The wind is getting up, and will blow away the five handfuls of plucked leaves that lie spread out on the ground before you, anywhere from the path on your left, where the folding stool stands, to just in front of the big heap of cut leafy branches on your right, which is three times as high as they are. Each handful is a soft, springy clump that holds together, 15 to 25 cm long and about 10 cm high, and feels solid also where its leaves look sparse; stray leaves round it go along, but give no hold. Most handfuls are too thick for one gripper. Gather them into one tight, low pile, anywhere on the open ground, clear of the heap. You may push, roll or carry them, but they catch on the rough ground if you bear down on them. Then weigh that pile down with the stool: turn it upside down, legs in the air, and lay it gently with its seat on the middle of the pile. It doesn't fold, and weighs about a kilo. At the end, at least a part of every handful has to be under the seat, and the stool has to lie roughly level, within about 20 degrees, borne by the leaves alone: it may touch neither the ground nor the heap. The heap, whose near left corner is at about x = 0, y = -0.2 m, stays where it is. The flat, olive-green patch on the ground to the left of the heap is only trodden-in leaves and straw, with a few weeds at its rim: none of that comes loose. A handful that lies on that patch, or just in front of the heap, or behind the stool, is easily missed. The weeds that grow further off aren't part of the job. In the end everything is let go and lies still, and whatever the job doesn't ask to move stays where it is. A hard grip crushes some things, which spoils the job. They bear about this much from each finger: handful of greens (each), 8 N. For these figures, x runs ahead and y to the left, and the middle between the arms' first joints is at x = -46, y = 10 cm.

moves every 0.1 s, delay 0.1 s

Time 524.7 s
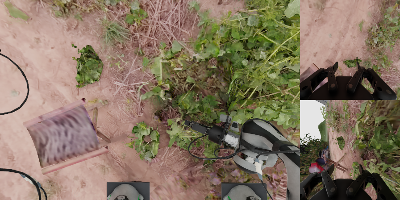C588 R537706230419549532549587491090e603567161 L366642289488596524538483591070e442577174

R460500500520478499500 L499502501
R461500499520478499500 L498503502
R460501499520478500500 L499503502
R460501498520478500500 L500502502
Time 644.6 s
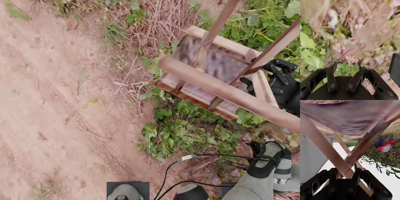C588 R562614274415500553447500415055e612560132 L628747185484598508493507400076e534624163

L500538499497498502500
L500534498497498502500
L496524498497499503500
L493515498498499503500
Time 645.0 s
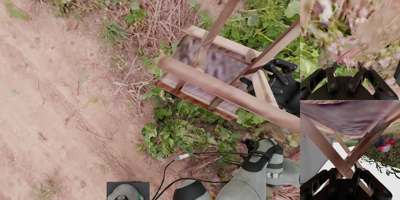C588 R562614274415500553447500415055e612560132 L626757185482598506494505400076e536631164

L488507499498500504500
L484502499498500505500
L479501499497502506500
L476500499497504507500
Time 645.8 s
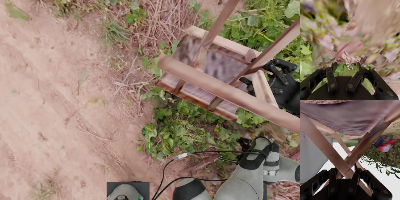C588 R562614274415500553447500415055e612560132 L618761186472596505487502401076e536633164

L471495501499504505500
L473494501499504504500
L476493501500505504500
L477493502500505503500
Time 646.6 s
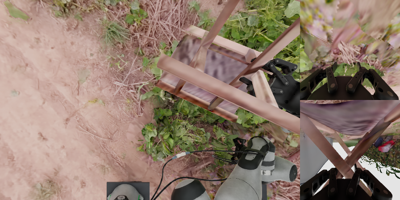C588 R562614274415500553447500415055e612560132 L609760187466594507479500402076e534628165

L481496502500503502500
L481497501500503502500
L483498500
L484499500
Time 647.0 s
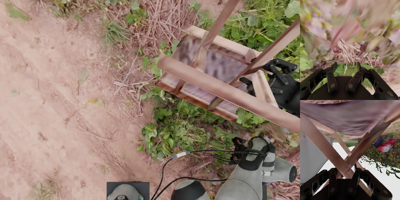C588 R562614274415500553447500415055e612560132 L607759188465593509476500403076e534627165

L485500499
L486501499
L486501499
L487502499
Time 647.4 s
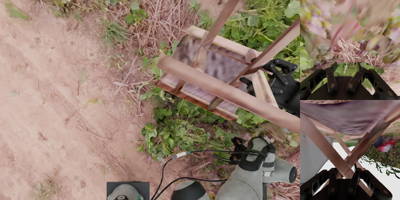C588 R562614274415500553447500415055e612560132 L607759188465593509476500403076e534626166

L488502498
L491503498
L494503498
L497504499
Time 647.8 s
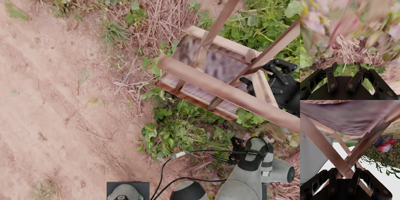C588 R562614274415500553447500415055e612560132 L603759188465593509475500403076e533623166

L503501500
L510498501
L512497501
L511497501
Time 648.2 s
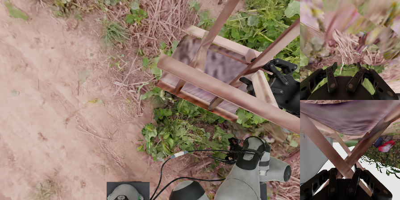C588 R562614274415500553447500415055e612560132 L601760188463593508475499403076e532623167

L509497500
L506499499
L503500498
L501502498
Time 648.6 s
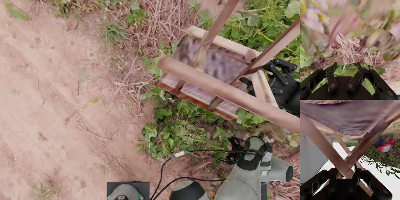C588 R562614274415500553447500415055e612560132 L603759188465593509475500403076e533623167

L499502498
L498502499
L498502500
L498502500
L507493498499498500500
L516484496498497500500
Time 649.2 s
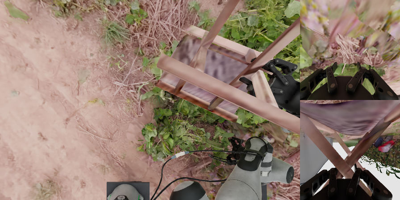C588 R562614274415500553447500415055e612560132 L604759188465593509475500403076e533623166

L521471495497496498500
L524462493496495497500
L519449493495495495500
L511437495494494493500
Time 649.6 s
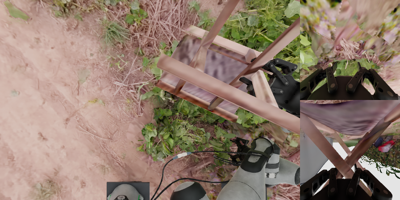C588 R562614274415500553447500415055e612560132 L610752188467594507478500403076e532622166

L492429498493494496500
L474425499493493499500
L456437499495495505500
L446451497496496508500
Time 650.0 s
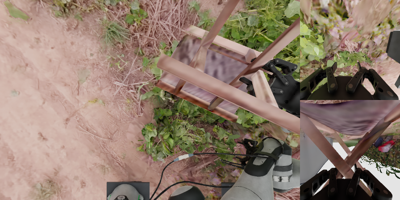C588 R562614274415500553447500415055e612560132 L611735189471596502484497401076e529613167

L443463494497497511500
L457477491497498508500
L459479492497498508500
L457478493497497508500
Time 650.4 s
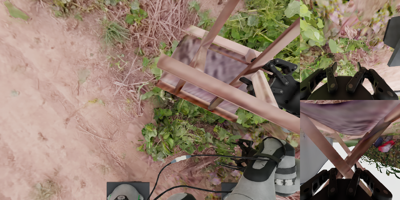C588 R562614274415500553447500415055e612560132 L599725190462592500488495401076e523603167

L451475496497496510500
L460478497498496507500
L459476498498496507500
L458476497498496507500
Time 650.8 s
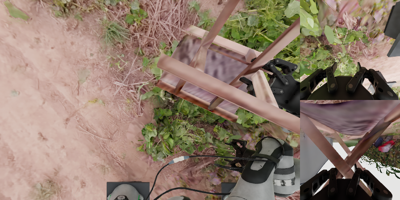C588 R562614274415500553447500415055e612560132 L589721190453588499490493401076e521599167

L457475496498496508500
L460477496498496507500
L471481495499497504500
L475484494499498503500
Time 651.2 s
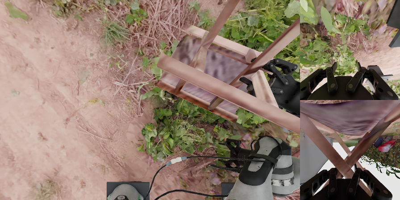C588 R562614274415500553447500415055e612560132 L579717191446584497494492400076e518595167

L476485494499498503500
L477486494498497503500
L478486495498497503500
L480487495498497502500
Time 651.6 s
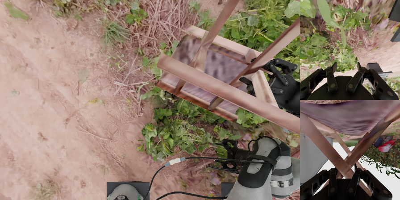C588 R562614274415500553447500415055e612560132 L575714191443582497494493400076e517593166

L481487495498497502500
L482487494498497502500
L482487494498498502500
L485489494
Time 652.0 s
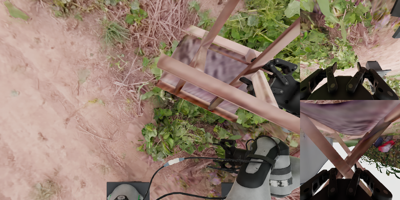C588 R562614274415500553447500415055e612560132 L571713192441581496496492400076e516592166

L487490494
L489491494
L490491494
L491492494
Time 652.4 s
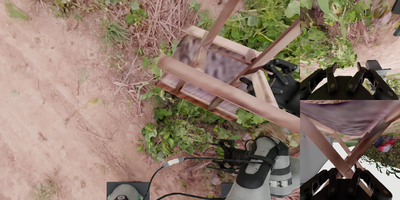C588 R562614274415500553447500415055e612560132 L570712192440580496496492400076e515592166

L492492494
L492492496
L495494498
L497497499
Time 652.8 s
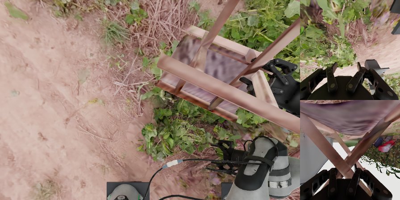C588 R562614274415500553447500415055e612560132 L568711190440580494498491400076e514590165

hold
L502503500
L504504500
L504504501
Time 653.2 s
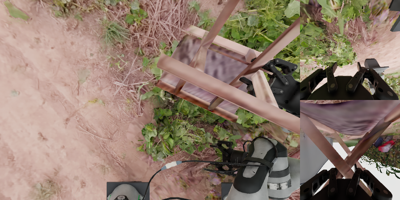C588 R562614274415500553447500415055e612560132 L567709190440580494497491400076e513588165

L504504501
L503504501
L503503500
L502503500
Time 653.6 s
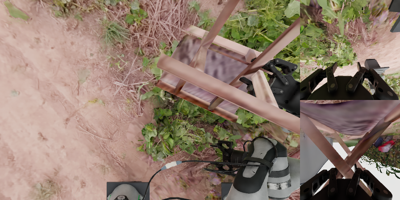C588 R562614274415500553447500415055e612560132 L568709190441580494497491400076e513588165

L502503500
L502503500
L502502500
L502501500
L502500501
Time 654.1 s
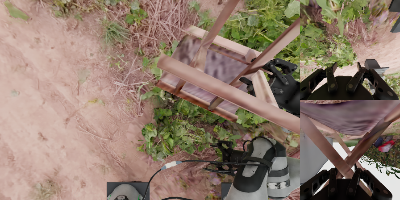C588 R562614274415500553447500415055e612560132 L567710190441580494497490401076e513589165

L502499501
L502499501
L502499501
hold
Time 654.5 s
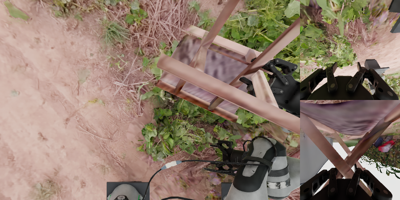C588 R562614274415500553447500415055e612560132 L568710190441580494497490401076e513589165

hold
hold
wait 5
L513503499501500497500
L528508498502500493500
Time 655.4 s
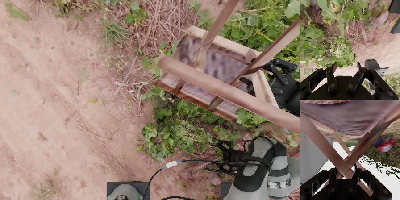C588 R562614274415500553447500415055e612560132 L569710190441581494497490401076e514589165

L530509498502500492500
L538514497502500490500
L542516497502499489500
L547518498503499487500
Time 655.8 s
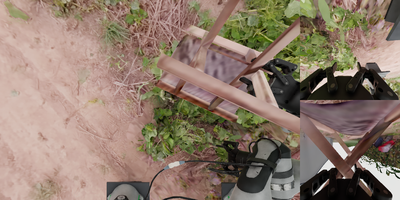C588 R562614274415500553447500415055e612560132 L577712190447585496495492400076e515591165

L538515498502499489500
L540515498502499489500
L542515498502499488500
L548516498503499487500
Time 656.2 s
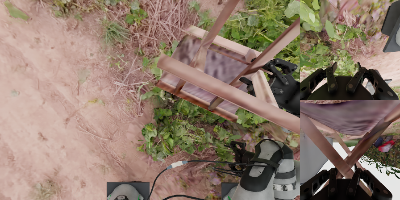C588 R562614274415500553447500415055e612560132 L588716189456590497494494400076e518594165

L539514498503499490500
L541514498503500489500
L544515499503500488500
L549516500504500487500
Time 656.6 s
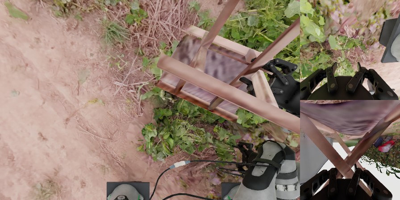C588 R562614274415500553447500415055e612560132 L599720187466594498493495400076e521597165

L539513502503500490500
L539517502504500489500
L541521503504500488500
L545525503505501486500
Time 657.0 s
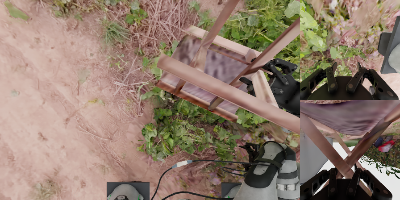C588 R562614274415500553447500415055e612560132 L610724186476597499493497400076e524601165

L540533502504501487500
L536540502503502489500
L527538503502502491500
L523541504502502492500
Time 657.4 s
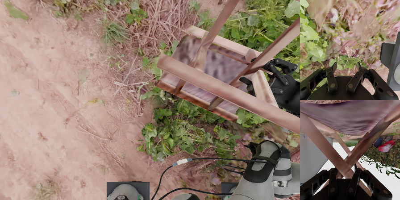C588 R562614274415500553447500415055e612560132 L620733185487599500491499400076e527607166

L521543504502502491500
L517535504502502492500
L514534503502502493500
L511532504502502494500
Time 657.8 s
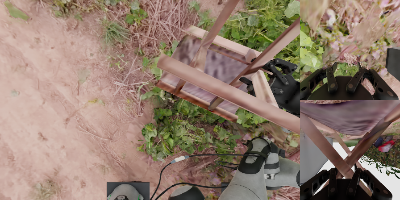C588 R562614274415500553447500415055e612560132 L624746185493600500490499401076e530615167

L510532504501502495500
L508533504501502495500
L506530504501503495500
L505526505501503495500
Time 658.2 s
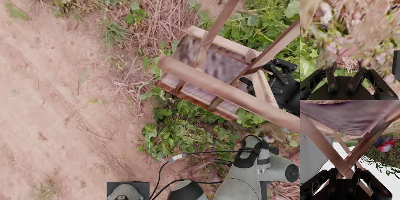C588 R562614274415500553447500415055e612560132 L625756185496600499490498401076e531621168

L501519505501503496500
L499512506502502497500
L494505506502502497500
L490501506502502497500
